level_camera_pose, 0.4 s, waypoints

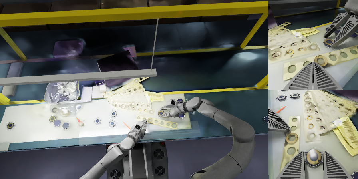R 201 1274 522, -55 82 17, 29 0 96, 55. L 78 1282 456, 42 57 70, 86 0 -51, 0. Camera 1301, 0 87 49, 100 0 0
R550819380445582517529500596055 L520821364542557570586500449000

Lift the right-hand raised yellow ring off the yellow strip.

R550819380445582517529500596056
